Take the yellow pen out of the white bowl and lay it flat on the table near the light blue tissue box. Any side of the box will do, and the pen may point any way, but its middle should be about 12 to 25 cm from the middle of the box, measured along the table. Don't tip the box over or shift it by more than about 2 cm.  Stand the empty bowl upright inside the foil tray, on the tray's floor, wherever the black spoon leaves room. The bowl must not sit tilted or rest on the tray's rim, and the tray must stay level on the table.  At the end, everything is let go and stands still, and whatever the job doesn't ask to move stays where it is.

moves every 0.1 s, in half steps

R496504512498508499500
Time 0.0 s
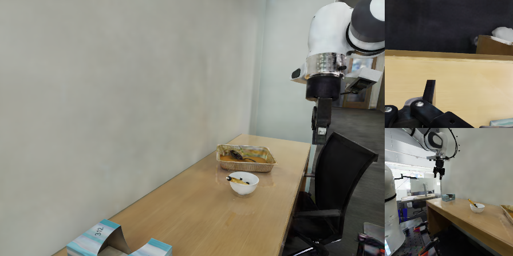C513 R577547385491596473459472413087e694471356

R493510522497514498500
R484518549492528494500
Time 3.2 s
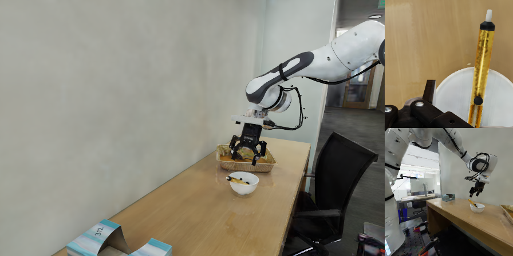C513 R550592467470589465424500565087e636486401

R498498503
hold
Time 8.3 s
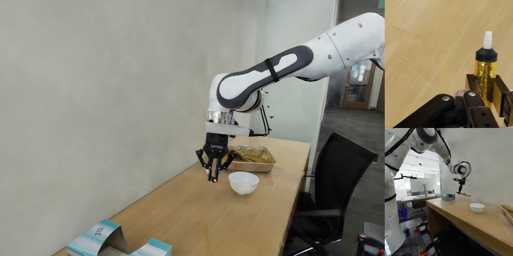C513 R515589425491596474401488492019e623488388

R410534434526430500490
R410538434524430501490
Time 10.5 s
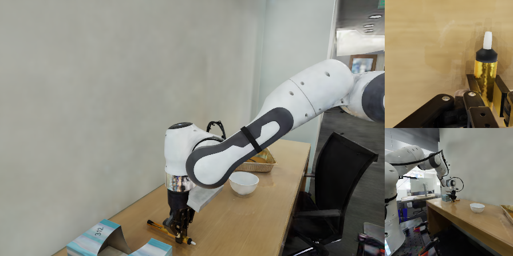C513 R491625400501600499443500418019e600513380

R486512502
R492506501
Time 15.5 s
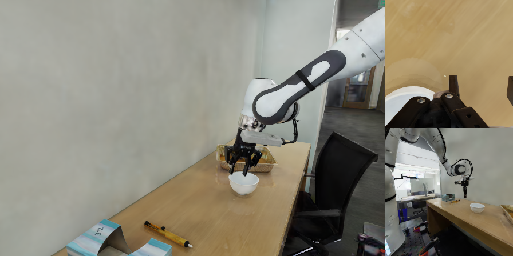C513 R544594450481598501402481489050e641476384

R614494598496554518500
R612498601496554518500
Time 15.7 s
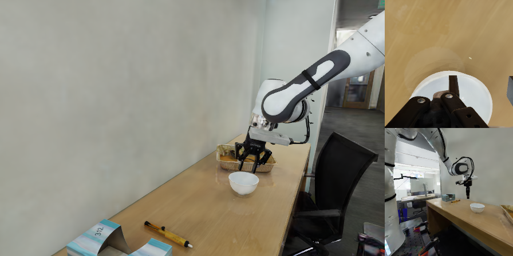C513 R554594458478597503403478504050e645475384

R598508592497542513500
R582516583499528512500
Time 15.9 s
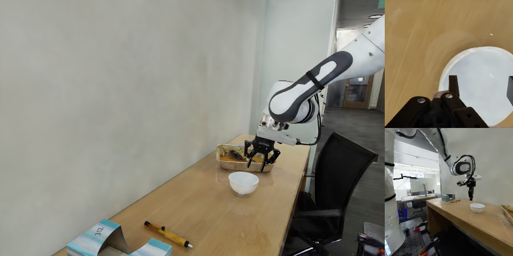C513 R564595465476597504404475516050e648474385

R553526562499512507500
R531534548
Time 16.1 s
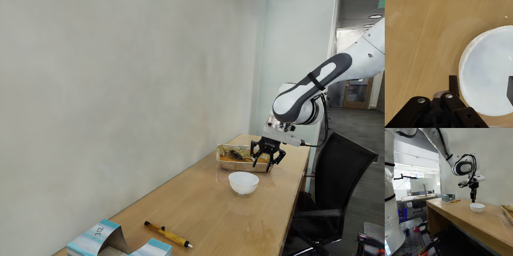C513 R570597469475597504406474521050e649474386

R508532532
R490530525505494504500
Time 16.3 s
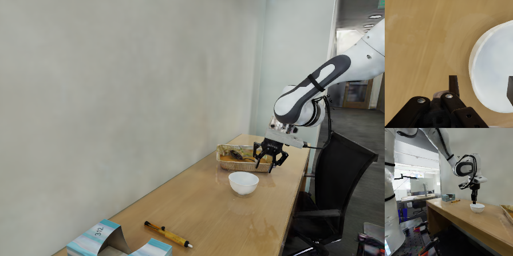C513 R573599470474596504406474522050e649474387

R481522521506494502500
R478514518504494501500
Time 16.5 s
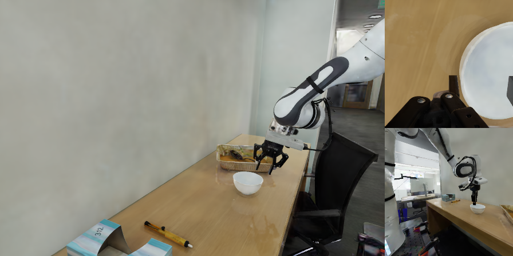C513 R573601470474597504406474522050e648475388

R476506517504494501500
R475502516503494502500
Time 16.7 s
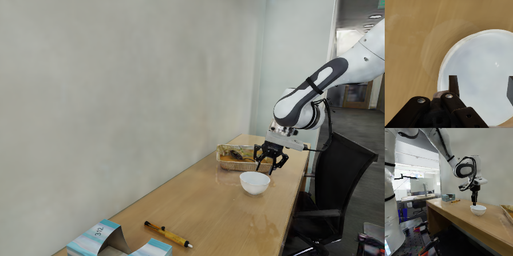C513 R573601470474597504406474522050e648475388

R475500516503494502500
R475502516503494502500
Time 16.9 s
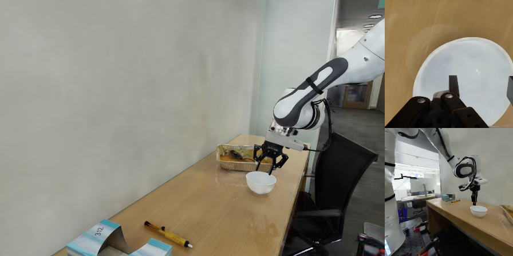C513 R573601470474596505406474521050e648475388

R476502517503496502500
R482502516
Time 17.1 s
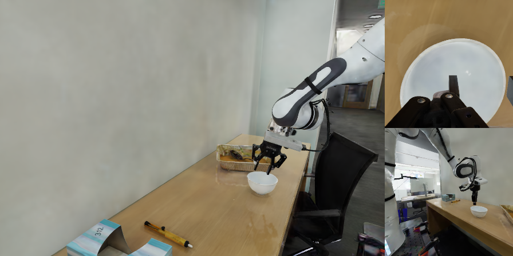C513 R571601471473596505406473520050e647475388

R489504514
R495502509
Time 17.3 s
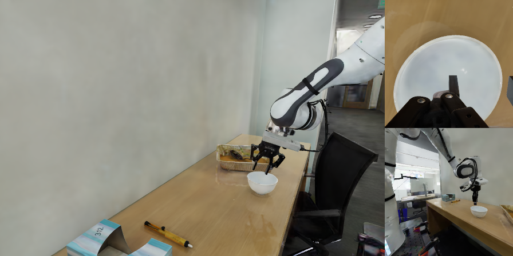C513 R570602472473596505406473519050e646476389

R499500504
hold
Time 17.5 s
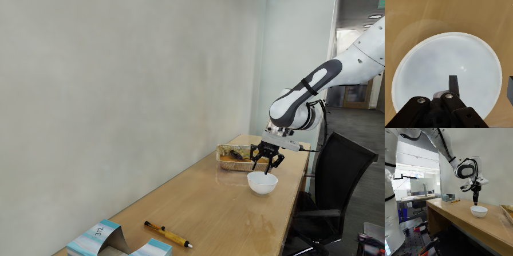C513 R570602473473596506406473519050e646476390

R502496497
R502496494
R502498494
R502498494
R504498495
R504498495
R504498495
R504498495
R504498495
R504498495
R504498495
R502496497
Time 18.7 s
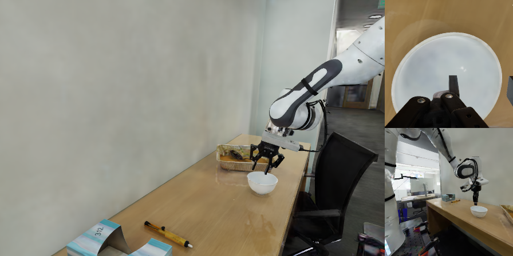C513 R570602473473596505406473519050e646476390

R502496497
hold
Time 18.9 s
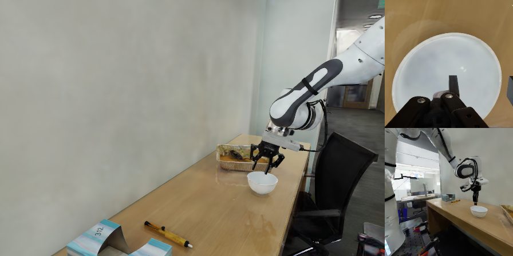C513 R570601473473596505406472519050e646476389

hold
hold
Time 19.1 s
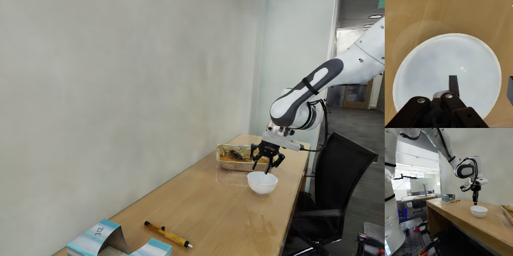C513 R570601472473596505406472519050e646476389

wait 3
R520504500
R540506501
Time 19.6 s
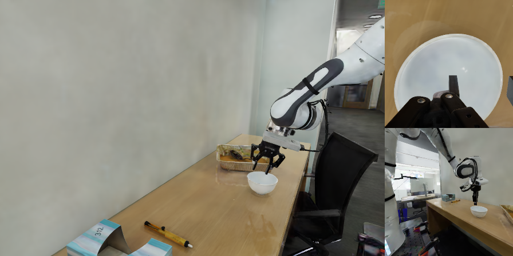C513 R571602472473596505406473520050e647476389

R570508502
R593508505
